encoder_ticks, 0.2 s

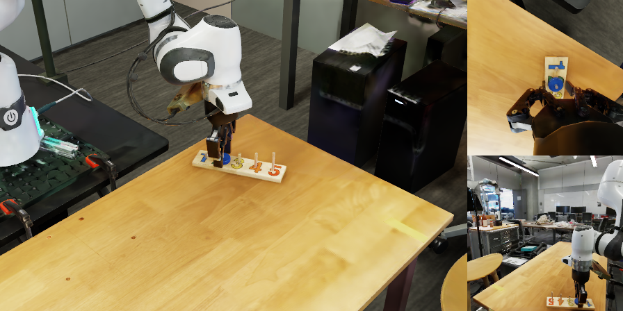R joints 28 26 14 -136 -20 162 33, 346 352 24, 0 0 -100, -45 90 1, 52. Camera 1215 -488 898, -57 58 -58, 71 70 0
2363,2348,2212,499,1817,3886,2428,52

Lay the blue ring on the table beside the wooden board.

2363,2348,2212,499,1817,3886,2428,21
